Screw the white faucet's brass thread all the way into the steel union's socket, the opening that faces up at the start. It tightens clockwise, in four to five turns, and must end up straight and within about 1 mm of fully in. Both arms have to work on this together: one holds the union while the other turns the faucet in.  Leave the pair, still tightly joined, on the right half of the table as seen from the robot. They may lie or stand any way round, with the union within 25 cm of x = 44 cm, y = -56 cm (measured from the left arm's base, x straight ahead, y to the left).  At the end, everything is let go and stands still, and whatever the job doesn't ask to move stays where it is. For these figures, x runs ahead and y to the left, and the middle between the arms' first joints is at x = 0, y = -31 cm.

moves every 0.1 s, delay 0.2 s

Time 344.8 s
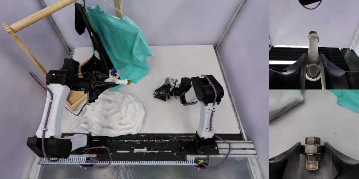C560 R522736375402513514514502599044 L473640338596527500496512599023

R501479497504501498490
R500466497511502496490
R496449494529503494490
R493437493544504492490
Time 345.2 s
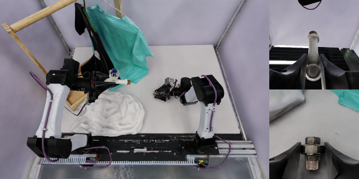C560 R522735374402513513513503599044 L473640338596527500496512599023

R491435489553506491490
R491436489557507491490
R492436489558509492490
R493435490558511493490
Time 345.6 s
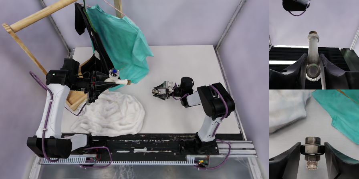C560 R518719369402514517511466594044 L473640338596527500496512599023

R494432490559513495490
R495429490560515497490
R496426489560518500490
R498422489560520502490
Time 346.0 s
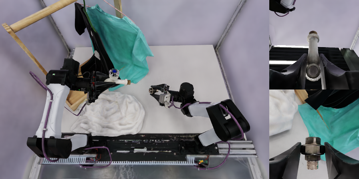C560 R512702362403510524508423564044 L473640338596527500496512599023

R499416487561523505490
R502409486561526507490
R503405483560529510490
R505403481558532513490
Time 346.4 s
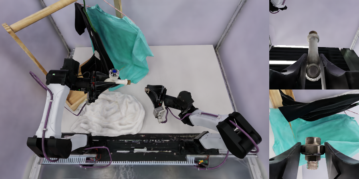C560 R505685355405497531509402516044 L473640338596527500496512599023

R504404482551531515490 L499502501495499500490
R503403483545530517490 L499504502490497500490
R499417490532524517490 L498505502488497501490
R496435495521517516490 L498506502487497501490
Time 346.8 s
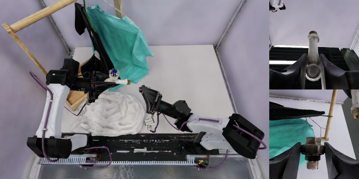C560 R498666346410477537510406467044 L473640338596527500496513599023

R499456501511512513490 L498503501491498501490
R502467504505508512490 L499503501493498501490
R509470504504507512490 L499502501495498501490
R514469504503506512490 L499502501496499501490
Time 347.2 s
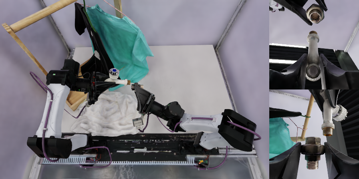C560 R490654342414466538510415448044 L473641339596527500494521598023

R517470504503506512490 L499502501497499501490
R517470503503505512490 L499502500
R517470503503505512490
R517470503503505512490
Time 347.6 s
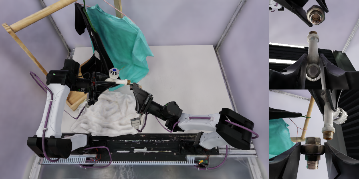C560 R489654343414466539510415448044 L473641339596528500494523597023

R516471502503505512490
R514475501503504510490
R511482500503502507490
R507489499502501504490
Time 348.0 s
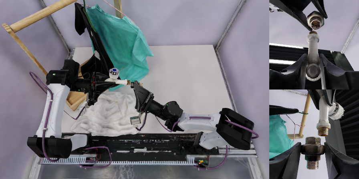C560 R491650344417461541512417446044 L472641339596528500493525597023

R503495499
hold
R498503500
R498504500
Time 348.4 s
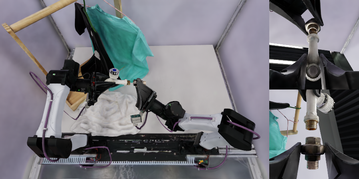C560 R493645343421455541517419444044 L472641339596528500493525596023

R497504500
R498504500
R498504500
R498504500
R498504500
R498503500
R498503500
R499502500
hold
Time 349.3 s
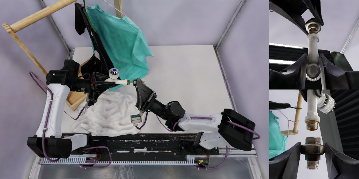C560 R493646343420456542516418444044 L472641339596528500493525596023

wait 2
R497500499499500501490
R493499499
R489498499498501502490
R485498499497502502490
R484500501496503501490
R488502503497503501490
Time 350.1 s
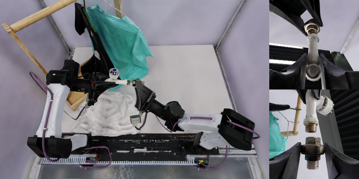C560 R491645342420456541517418445044 L472641339596528500493525596023

R491502503498503500490
R491502502
R491501500
R490501500
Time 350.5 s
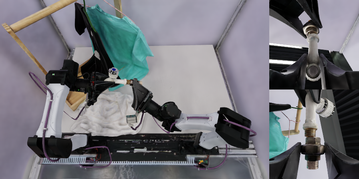C560 R489645343422456545516417446044 L472641340596528501492525596023

R490500499
R491500499
R491500498
R492499498
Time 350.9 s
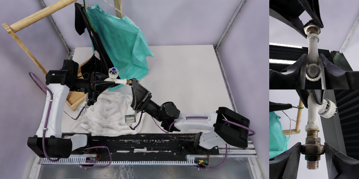C560 R489645343423456546515417447044 L472641340596528501492525596023

R491499498
R500500500500500500490
hold
hold
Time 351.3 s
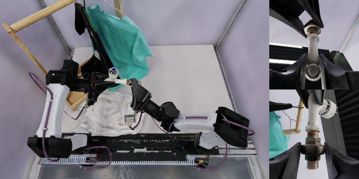C560 R488645344423456547515417447044 L472641340596528501492525596023

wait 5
R501502497495499500490 L502502498507502501490
R503503494490498501490 L504503496515505501490
R505505492485497501490 L506504494522507502490
R505508490482496501490 L506506493526508502490
R504511490480495501490 L506508493528508502490
R503513490479495501490 L505509494530508503490
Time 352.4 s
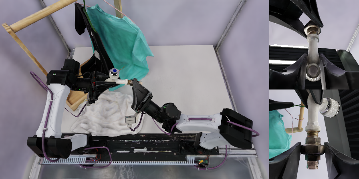C560 R490644342424459550516413453044 L473641339596528500496514599023

R503514491479495501490 L504509495531507503490
R503514491479495500490 L504509495532507503490
R502515492479495500490 L504509496532507502490
R501514492479495500490 L504508496533507502490
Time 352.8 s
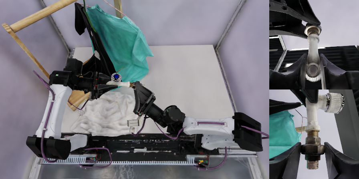C560 R492645339423466554519407468044 L475642336596528498505490599023

R500512493478495501490 L504506497533508501490
R499509493478496501490 L504504497534508500490
R499507493478496502490 L504502496534508499490
R499506492478495502490 L505501496535508499490
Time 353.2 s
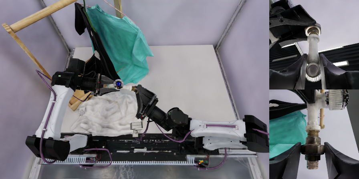C560 R494648336421476556520403486044 L477644334595530498513466593023

R499507492478495502490 L505501495535509498490
R498506491478494502490 L505500495535509498490
R498506491478494502490 L504500495534509498490
R498506491479494501490 L504500495534509497490
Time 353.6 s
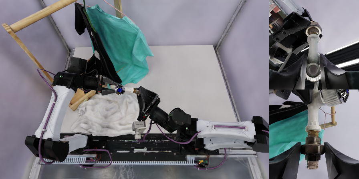C560 R495650334420485558522402505044 L479645333595530498520443579023

R498505490479494502490 L503499494534509497490
R498505489479494502490 L503498494535510496490
R498504489478494502490 L502497494535510496490
R498503490478494502490 L502496494536510496490
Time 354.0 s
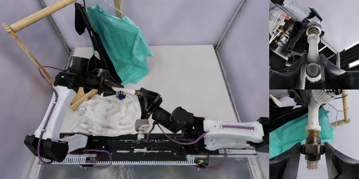C560 R497651331418495558522405523044 L480646332596530498525424560023

R498502490478494503490 L502495494536510495490
R498501490479494504490 L502493494536510495490
R498499490479495504490 L502491494537509494490
R498498489479494504490 L501489494537509494490
